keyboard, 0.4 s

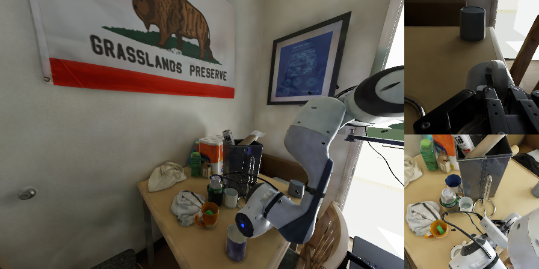R 395 471 536, 75 30 59, 62 0 -79, 13. Camera 571, 0 21 98, 100 -2 0

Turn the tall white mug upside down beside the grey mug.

> a1 f2 k1 j1 z12
